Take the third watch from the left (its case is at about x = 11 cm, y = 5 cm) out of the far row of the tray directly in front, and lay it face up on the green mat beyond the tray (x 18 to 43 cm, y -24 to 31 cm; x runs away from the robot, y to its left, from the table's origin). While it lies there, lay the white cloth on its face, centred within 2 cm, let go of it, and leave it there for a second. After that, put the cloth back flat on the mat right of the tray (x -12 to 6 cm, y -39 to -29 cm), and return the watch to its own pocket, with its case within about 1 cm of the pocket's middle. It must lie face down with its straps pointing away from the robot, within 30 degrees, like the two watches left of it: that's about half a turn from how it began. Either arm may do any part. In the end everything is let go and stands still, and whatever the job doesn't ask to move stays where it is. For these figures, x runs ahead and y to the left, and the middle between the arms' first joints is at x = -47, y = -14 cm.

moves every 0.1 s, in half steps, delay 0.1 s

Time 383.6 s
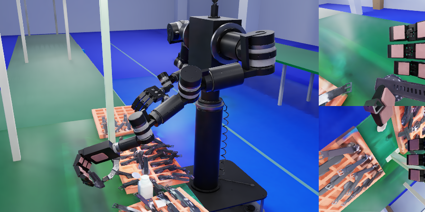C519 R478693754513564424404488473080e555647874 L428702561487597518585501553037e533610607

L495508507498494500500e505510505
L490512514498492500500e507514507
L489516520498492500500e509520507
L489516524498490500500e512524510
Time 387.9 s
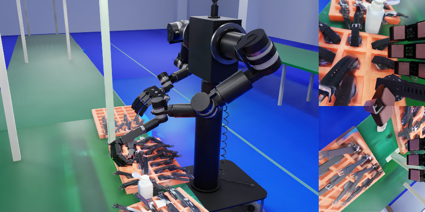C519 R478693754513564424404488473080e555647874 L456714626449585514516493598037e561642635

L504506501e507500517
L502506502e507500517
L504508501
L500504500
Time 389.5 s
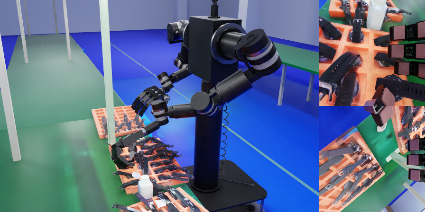C519 R478693754513564424404488473080e555647874 L457718627449585514516493598037e561641638

Le500496510
Le500496510
hold
hold
hold
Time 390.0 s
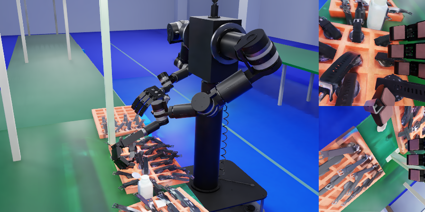C519 R478693754513564424404488473080e555647874 L458718627449585514516493598037e561641639

hold
hold
hold
L498502500
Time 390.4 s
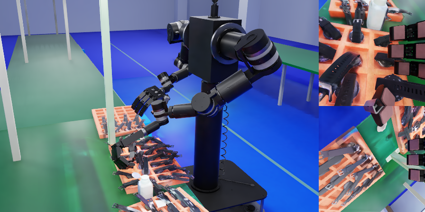C519 R478693754513564424404488473080e555647874 L457718626449585514516493598037e561641639

L498504500
L498504500
L498506500
hold
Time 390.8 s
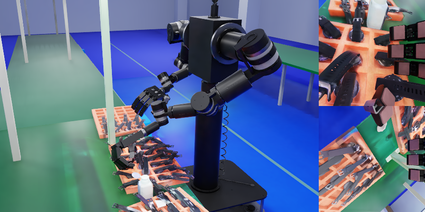C519 R478693754513564424404488473080e555647874 L457719627449585514516493598037e561640640

L500502500
L500504500
L500506500
hold
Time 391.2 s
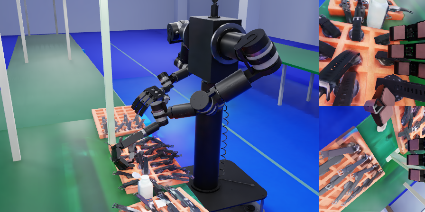C519 R478693754513564424404488473080e555647874 L457720627449585514516493598037e560640641

L500502498
L500504498
hold
hold
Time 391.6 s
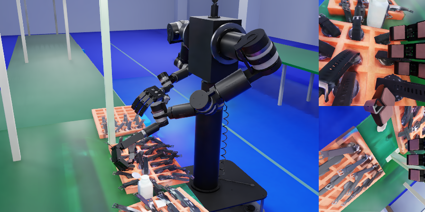C519 R478693754513564424404488473080e555647874 L457720626449585514516493598037e560639641

hold
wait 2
L498502500
L496502501
L498500500500498500508
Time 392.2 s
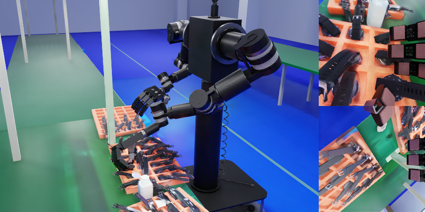C519 R478693754513564424404488473080e555647874 L457720626449585514516493598037e559639642

L500500500500498500508
hold
hold
hold
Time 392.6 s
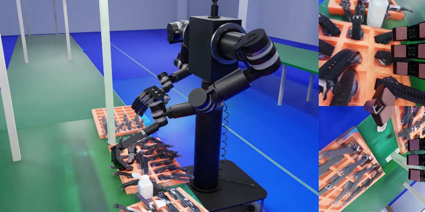C519 R478693754513564424404488473080e555647874 L457720626449585514516493599044e559638643

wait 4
L500492500
L500484500
L502480502500500500506
L501476506500500500506
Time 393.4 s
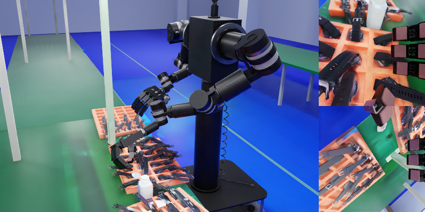C519 R478693754513564424404488473080e555647874 L457717627449585513516494599049e560640641

L500472514502500500507
L499470520502500500506
L498472527500498502506
L499472533
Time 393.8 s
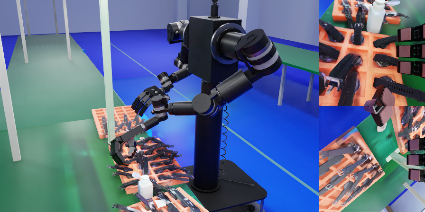C519 R478693754513564424404488473080e555647874 L457711631449585514515493599060e561641640

L499484520
L499496504
hold
hold
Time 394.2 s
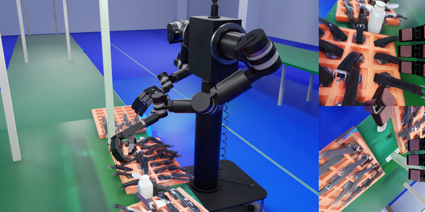C519 R478693754513564424404488473080e555647874 L456709633448585513515494599061e562641641

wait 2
L511496504506502497516
L522492509510502497516
L526494508512500498505
L526494508510500497500
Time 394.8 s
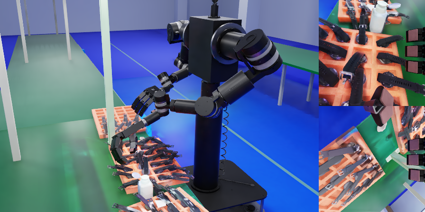C519 R478693754513564424404488473080e555647874 L460707635450585519516488598077e565644638

L519496505508500497500
L519496505508500499517
L524494509510500499516e515514476
L526494508512500496505e514512474
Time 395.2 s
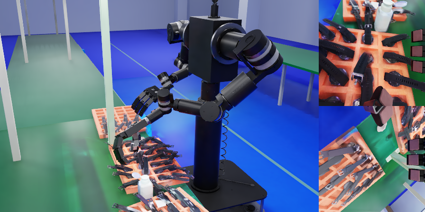C519 R478693754513564424404488473080e555647874 L465706637452584524516481597093e570647635

L523492507510500497500
L519496505506500497500
L519498507508500497513
L524496509510500499513
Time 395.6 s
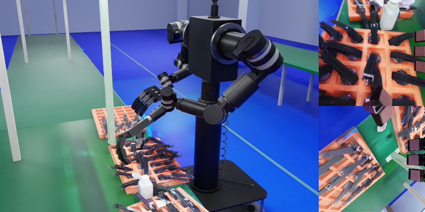C519 R478693754513564424404488473080e555647874 L469705638454584530516475596102e573650632

L526496508510500499500
L526498508512500496500e513510480
L517498506508500497500e505506481
L517498504506500497508
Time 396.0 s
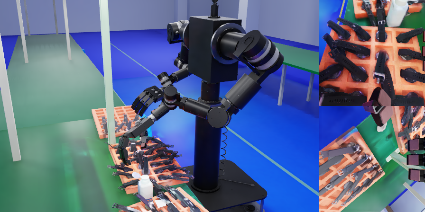C519 R478693754513564424404488473080e555647874 L474704640456582535515468594106e577652629

L519500507508502497508
L519500507508502499500
L519500507508500499500
L517502506508500497500
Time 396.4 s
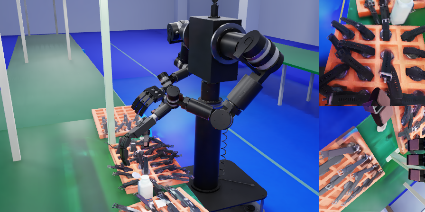C519 R478693754513564424404488473080e555647874 L478704641457581541515462591113e579653627

L515500504506500497500
L510500502
L511500504504500499500e499502482
L511500504e499502478
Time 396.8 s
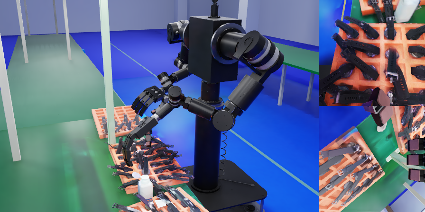C519 R478693754513564424404488473080e555647874 L481704642458580544515459590113e581654626

L508500501504500499500
L509502503
L509502503504500497500
L509500503
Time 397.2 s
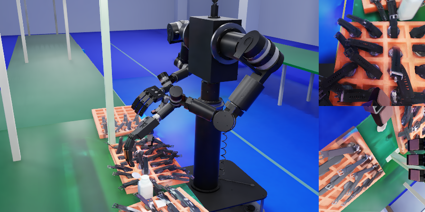C519 R478693754513564424404488473080e555647874 L482704643459579546515456589113e582654624

L506500501
L506500501502502500500
L506500501e498500484
L506500501502500500500e496498484
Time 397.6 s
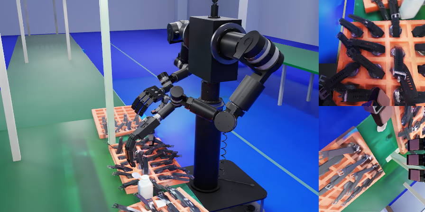C519 R478693754513564424404488473080e555647874 L484704643460579547515455588113e582654623

L504500501
L504500501502500500500
L504500501
L504500501502500500500
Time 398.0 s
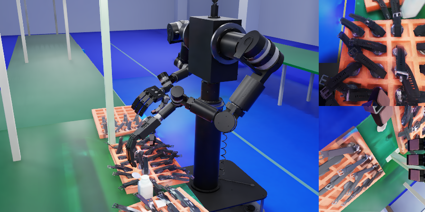C519 R478693754513564424404488473080e555647874 L485704644460578548515454587113e582654621

L504502501
L504502501502500498500
L504500501e494498487
L504500501502500500500e496498484
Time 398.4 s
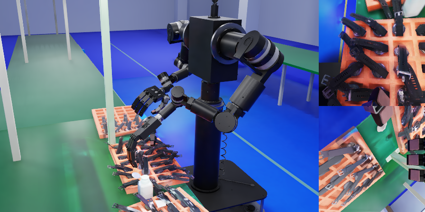C519 R478693754513564424404488473080e555647874 L486704644461578549515453587113e583654621

L504500499
hold
hold
hold
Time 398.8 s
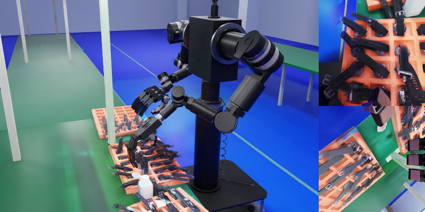C519 R478693754513564424404488473080e555647874 L486704644461578550515452587113e582654619

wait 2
L502500500
L504502499
L504504499
L504502499
L504502499
L504504499
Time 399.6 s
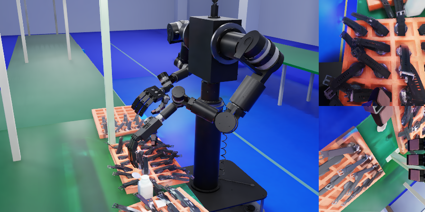C519 R478693754513564424404488473080e555647874 L487705644461578550515452587113e583655619

L504504499
L504502499
L504502499
hold
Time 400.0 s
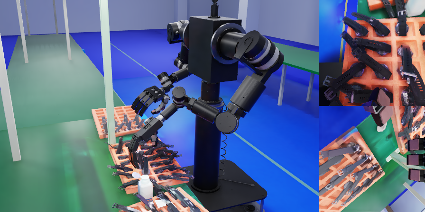C519 R478693754513564424404488473080e555647874 L488705644461578550515452587113e584655619

L502504500
L500504500
L500504500e497498490
L500504500e497498490
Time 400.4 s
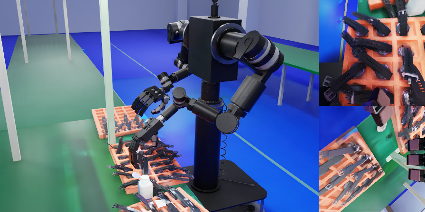C519 R478693754513564424404488473080e555647874 L488706644461577550515452586113e584655618

L500504498
L500504498
L500506500
L500506500
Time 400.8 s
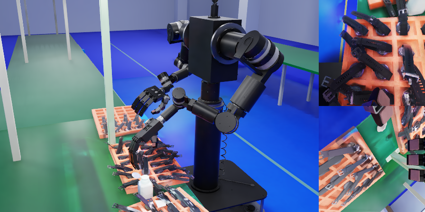C519 R478693754513564424404488473080e555647874 L488707644461578550515452587113e583655617

L500504500
hold
L500502500
L500504500
L502506500
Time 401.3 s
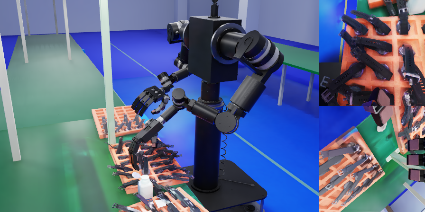C519 R478693754513564424404488473080e555647874 L488708644461578550515452587113e584655617

hold
L500502500
L500504500
hold
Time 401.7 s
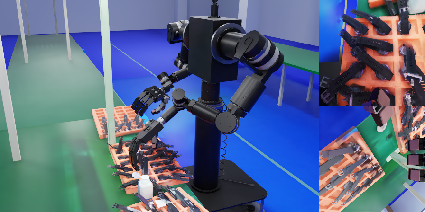C519 R478693754513564424404488473080e555647874 L488709644461578550515452587113e584655617

L498502498
L496500499
L496500499
hold
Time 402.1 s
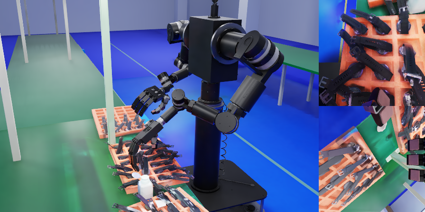C519 R478693754513564424404488473080e555647874 L488709644461578550515452587113e584655617

L496500499
L496500499
L496500499
hold
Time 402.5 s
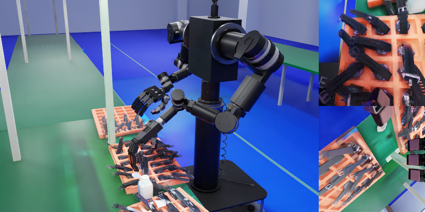C519 R478693754513564424404488473080e555647874 L487709643461578550515452587113e583655617

L496498499
L496500499
L496500499
hold
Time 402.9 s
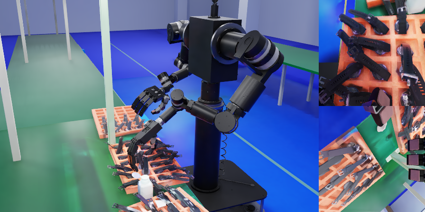C519 R478693754513564424404488473080e555647874 L486709643461578550515452587113e583655617

L496500499
L496500499
L500500500
hold
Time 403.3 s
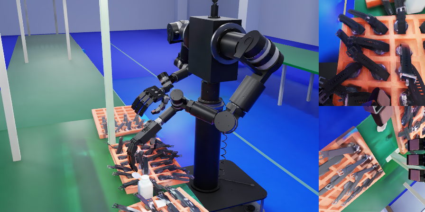C519 R478693754513564424404488473080e555647874 L486709643461578550515452587113e582654617

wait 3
L498500498
L496500499
L496502499
L496502499
hold
hold
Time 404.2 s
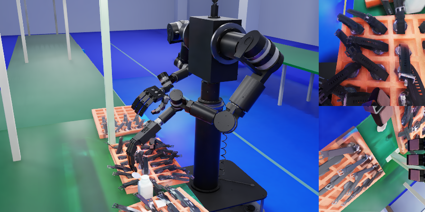C519 R478693754513564424404488473080e555647874 L485709643461578550515452587113e582654617

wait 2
L504498501
L509498503
L510490502
L509482503
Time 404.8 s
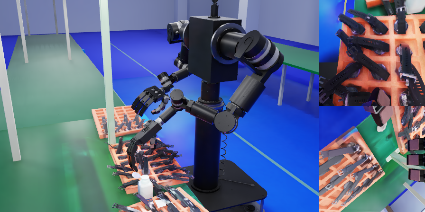C519 R478693754513564424404488473080e555647874 L486708643461578550515452587113e582654617

L498472502
L492466503
L482478499496500503500
L475492494492498503500
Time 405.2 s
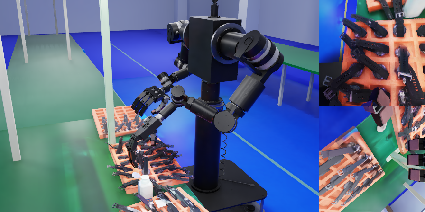C519 R478693754513564424404488473080e555647874 L485703643460578549515453587113e580654618

L473496492490498503500
L473496492490500503500
L483498494494500501500
L483500494492500501489
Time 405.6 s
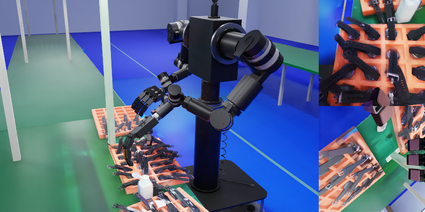C519 R478693754513564424404488473080e555647874 L480702641459580543515459590113e576652620

L477500493490500503489
L474500492490500503500
L474500492488498504500
L483500494492498503500
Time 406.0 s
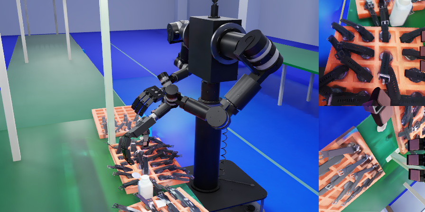C519 R478693754513564424404488473080e555647874 L475703639456582536515467593102e573650622

L483502496494500501487
L477504493490500501487
L473504492488500504500
L474504492490500503500
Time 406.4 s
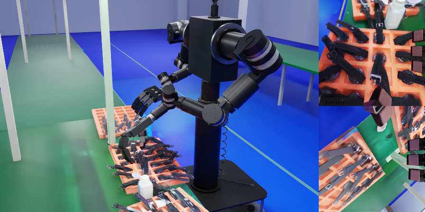C519 R478693754513564424404488473080e555647874 L470703638454583531515473595089e570649624

L483502494494500503500
L485504494494500503484
L481508493492500501484
L481508495490500501500
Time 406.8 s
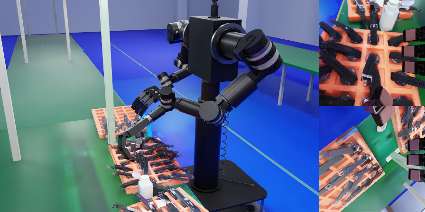C519 R478693754513564424404488473080e555647874 L466705636453584527515478596073e567647626

L483506496492500503500
L483504496494500503500
L485504494494500501500
L490504498
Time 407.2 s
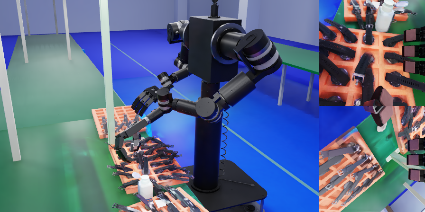C519 R478693754513564424404488473080e555647874 L463706635451585522515483597073e564645629

L491504497496500501488
L491504497494500503488
L490504498
L491504497496500501500
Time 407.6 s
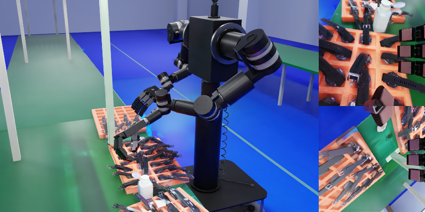C519 R478693754513564424404488473080e555647874 L461707635450585520516486598061e563644631

L491502497e501496518
L492502499e503498518
L496506499498500500500
L496504499
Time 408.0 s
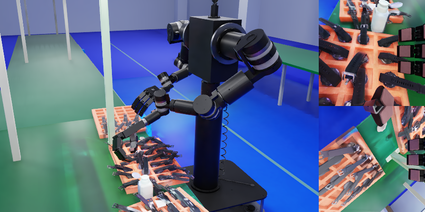C519 R478693754513564424404488473080e555647874 L459708634450585518516488598061e562643634

L496502499496500501500
L496502499
L496502499
L496502499
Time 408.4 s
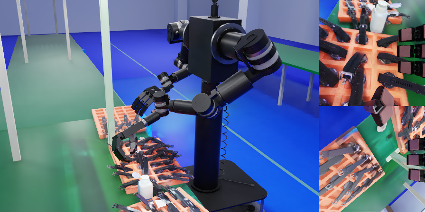C519 R478693754513564424404488473080e555647874 L458708634450585517516490598061e561642635

L496500499498500502500
L496500499
L496502499
L496502499498500500500e498494516
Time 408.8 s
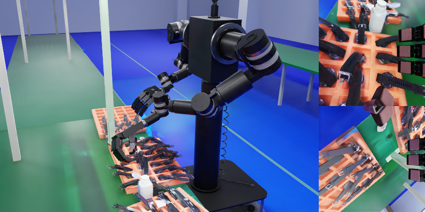C519 R478693754513564424404488473080e555647874 L458708633449584516516491598061e561642636

L496502499e499494518
L498504500
L496502501498500500500
L496502501
